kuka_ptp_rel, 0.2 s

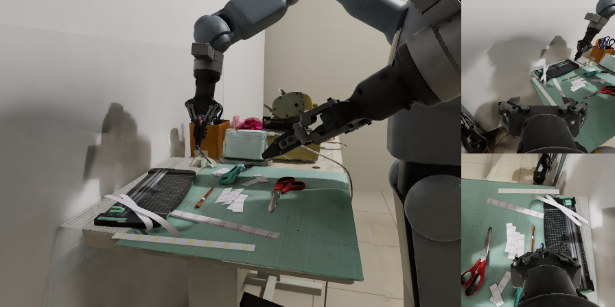R joints -121 -87 70 70 84 -20 -45, 563 69 132, 4 31 -95, 100 5 6, 4. L joints 129 -51 -111 -122 -53 34 52, 306 443 224, 76 -33 -56, -40 -92 0, 103. Camera 257 906 334, 25 -94 -24, -97 -26 0

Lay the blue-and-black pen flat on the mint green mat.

R: PTP_REL {A1 -6.85, A2 -1.82, A3 2.26, A4 -5.91, A5 -5.16, A6 1.42, A7 -3.29}
R: GRIP(0.0)
